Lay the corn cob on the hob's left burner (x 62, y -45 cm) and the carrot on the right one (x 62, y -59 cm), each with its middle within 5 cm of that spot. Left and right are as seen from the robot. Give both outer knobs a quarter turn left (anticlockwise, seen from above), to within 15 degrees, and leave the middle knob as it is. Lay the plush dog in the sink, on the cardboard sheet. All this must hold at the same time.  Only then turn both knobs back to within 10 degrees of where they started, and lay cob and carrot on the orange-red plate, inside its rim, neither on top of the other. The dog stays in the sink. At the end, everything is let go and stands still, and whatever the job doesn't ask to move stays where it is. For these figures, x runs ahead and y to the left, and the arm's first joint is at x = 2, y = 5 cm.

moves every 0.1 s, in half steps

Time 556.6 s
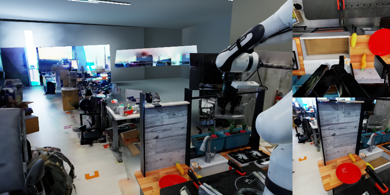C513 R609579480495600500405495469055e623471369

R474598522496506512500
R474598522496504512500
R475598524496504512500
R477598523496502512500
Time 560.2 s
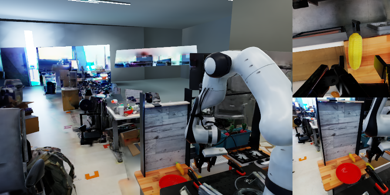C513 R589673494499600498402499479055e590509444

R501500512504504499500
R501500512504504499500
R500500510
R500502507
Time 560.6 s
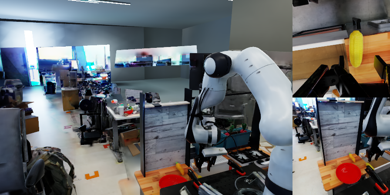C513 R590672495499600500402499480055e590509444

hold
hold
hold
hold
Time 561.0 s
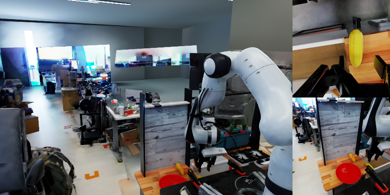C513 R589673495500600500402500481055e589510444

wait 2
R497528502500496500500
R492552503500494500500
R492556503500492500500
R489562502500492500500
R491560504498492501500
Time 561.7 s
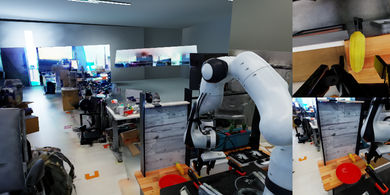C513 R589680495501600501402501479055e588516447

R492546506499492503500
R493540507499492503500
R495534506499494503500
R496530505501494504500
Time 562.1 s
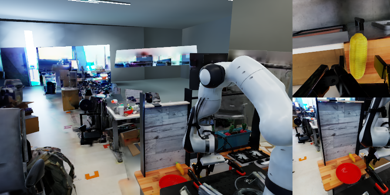C513 R589686495502600500402502478055e587521449

R495522503501496504500
R497520502499496506500
R497518502499496506500
R495520503499496506500
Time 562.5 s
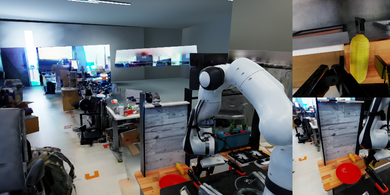C513 R589689496501600501402502479055e587524450

R495520503499494503500
R494518502499494503500
R494514502499494503500
R494508502499494503500
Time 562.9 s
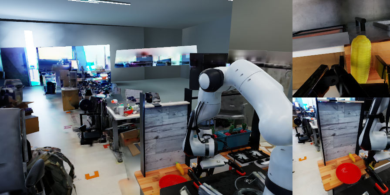C513 R589691496502600501402502479055e587526451

R494504502501494504500
R494502502501494504500
R494500499498494504500
R497500499
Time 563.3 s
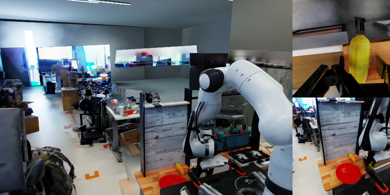C513 R588691496501600501403501477055e588526452

hold
hold
hold
hold
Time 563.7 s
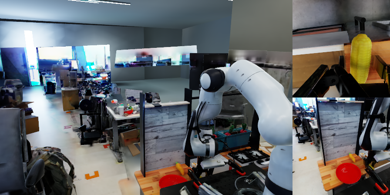C513 R588691496500600501403500476055e589526452

R498500497
R498500497
hold
R499498498500502500460
R499498498500502500460
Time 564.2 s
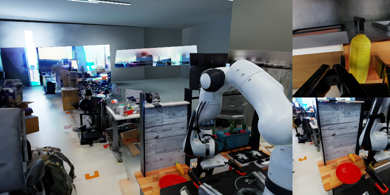C513 R588691496500600500403500476047e589526452

R499498498500502500460
R499498498500502500460
R499498498500502500468
R499498498500502500473
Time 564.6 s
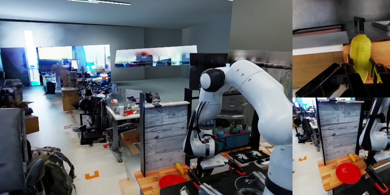C513 R588691496500600500403500476027e589526452

R499498498500502500473
R499498498500502500473
hold
hold
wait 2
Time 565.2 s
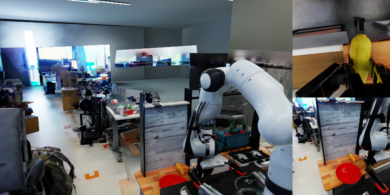C513 R588691496500600500403500477027e589526452

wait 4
R500452500503500501490
R500406500508498502490
R516370506511502502490
R532348512514504503490
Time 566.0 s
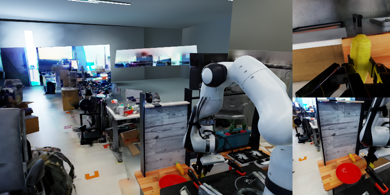C513 R587682498499600503403499478027e590519449

R561372522514518500490
R586406526513528498490
R582444521509530499490
R586472526508530497490
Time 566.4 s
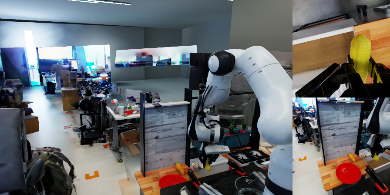C513 R596668502499600509401500490027e595508445

R587488533508532497490
R587494540508534497490
R591494549508534497490
R594496557509536496490
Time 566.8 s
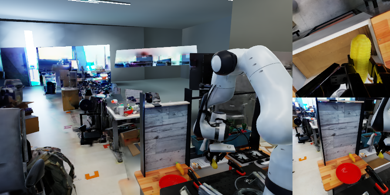C513 R609667506501599511400501507027e599507446

R591498559509534496490
R591504559508536497490
R591508559506536498490
R587512557506534498490
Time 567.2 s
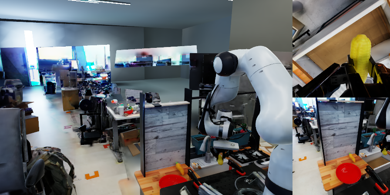C513 R621665512505599514403501526027e602508447

R591514559506536498490
R592514561508536497490
R585516558507534496490
R585516561507536496490
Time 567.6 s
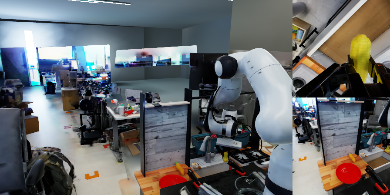C513 R633664519508598516410500543027e605511449

R587516564507538496490
R577516559505532497490
R579514563504524495490
R581514566504518495490
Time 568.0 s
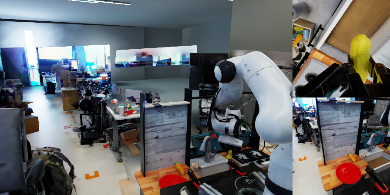C513 R643664526511598517418499558027e606515452

R587514571504514495490
R571516558502508496490
R573518561502508496490
R577518566501508494490
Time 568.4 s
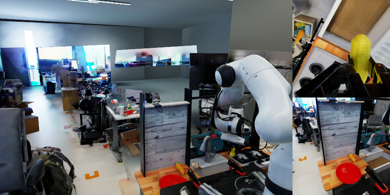C513 R652664533512598518422498563027e608519454

R584516574501510494490
R570518561501506494490
R573518564500506493490
R576520569500506493490
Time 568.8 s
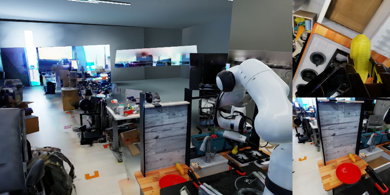C513 R660663541513597518426498567027e611525456

R583518576502508492490
R570520564500506493490
R575524565500506493490
R578530568500508493490
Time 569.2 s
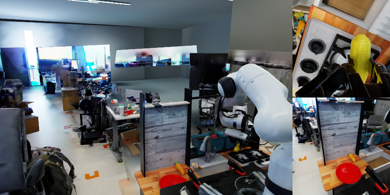C513 R668663550515597518430497571027e614531458

R586532577500510490490
R570530561500506490490
R568550553499502491490
R560564546498498494490
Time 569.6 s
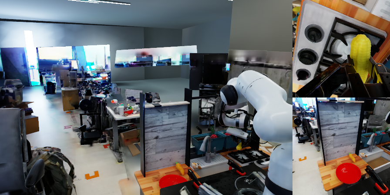C513 R676665557517597518433498574027e618541460

R558570543498496494490
R552562534498496494490
R544560528500496493490
R534554525500496493490
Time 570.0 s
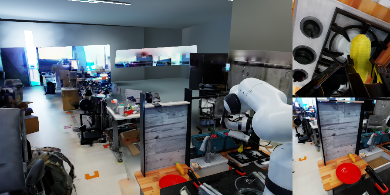C513 R681672561517597518433498574027e623551461

R526550521498496494490
R524546518498496494490
R523536513498496494490
R523532509498496494490
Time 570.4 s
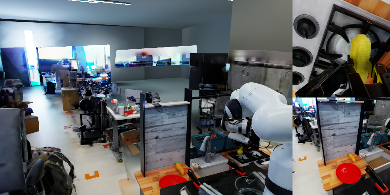C513 R682677563517597518433498574027e626557460

R522532507498498494490
R519532504498498494490
R519534504498498494490
R520534501498496494490
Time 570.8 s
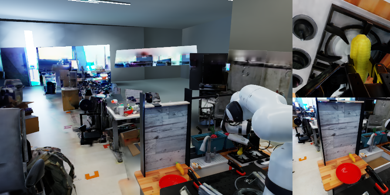C513 R682679563517597518433498574027e627560460

R520528501498496494490
R520522501498496494490
R520516501498496494490
R520514501498498494490
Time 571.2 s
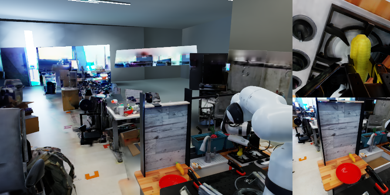C513 R682680563517597518433498574027e627562460

R519514499498498494490
R516514499
R512512499
R506506501
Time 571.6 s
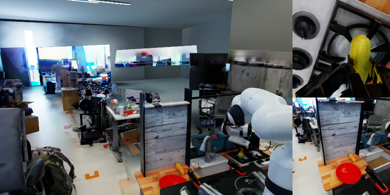C513 R684682563519596518432500573027e628564459

hold
hold
hold
hold
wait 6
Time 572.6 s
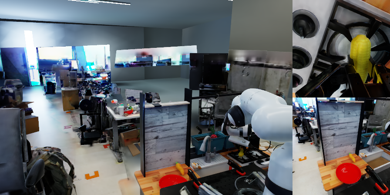C513 R685682564520596518432500573027e629565459

R498500497498500501528
R498500497498500501528
R498500497498500501528
R500498500500500500519
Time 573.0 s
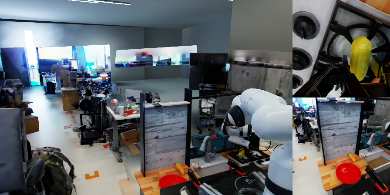C513 R684682563519597517432500573049e629565459

R501498502500500500510
hold
hold
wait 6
R489454491
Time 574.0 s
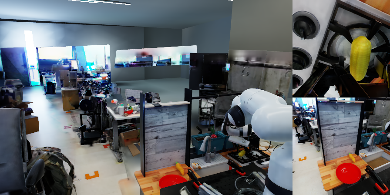C513 R684682563519597517432500573055e628563459

R478412479
R456404457500496500500
R436410437498492501500
R419430417498490504500
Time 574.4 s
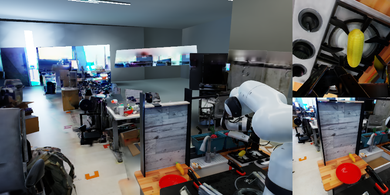C513 R682671562520596518432501573055e624552461

R409458402498488504500
R406476394499486506500
R408484393499486506500
R429486413501490504500
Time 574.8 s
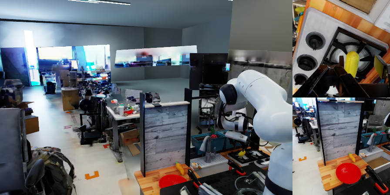C513 R671669552518597517428501569055e616538460

R429482417499490503500
R428480419499488503500
R418480415502488503500
R433480430502490503500
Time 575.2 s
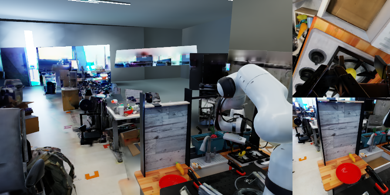C513 R662669543516598516425501566055e612530458

R428480430502490503500
R426478430501488502500
R416478426503488501500
R431480438503490501500
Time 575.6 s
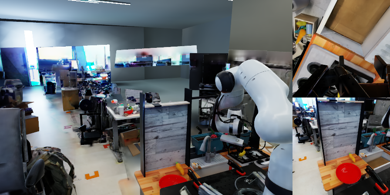C513 R652669536514598515422501563055e609525456

R427480439503486501500
R424480438503480501500
R416480434503476501500
R435478443504482499500
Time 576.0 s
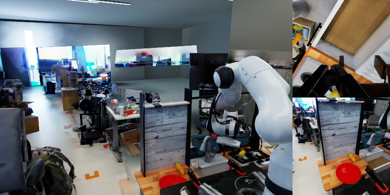C513 R641669530512598515418501557055e606520454

R431478445504478499500
R426478444504472499500
R416478441504468499500
R435478450504474499500
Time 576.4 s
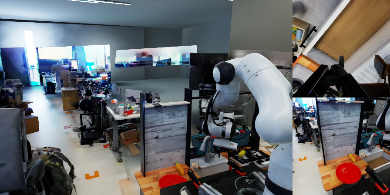C513 R631669524509598517412500547055e604516452

R432478450503474498500
R430476451505472497500
R419478449505468497500
R435478455505474497500
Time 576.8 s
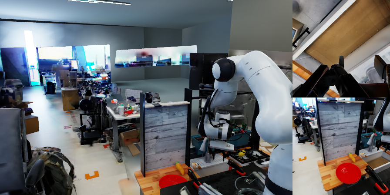C513 R620669520506598518407499537055e602514450

R432480457505472497500
R430480458504470495500
R419480456504466495500
R435480462505472497500
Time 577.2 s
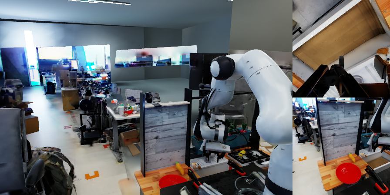C513 R609669516504598519403499525055e599512449

R430482465505470497500
R429484466505468497500
R420486467505464497500
R438484472505472497500
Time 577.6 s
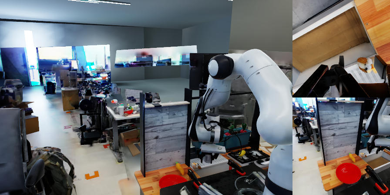C513 R597669513501598519401498512055e596512448

R434488477509472496500
R430490482512470497500
R419496485515466497500
R413504489521466498500
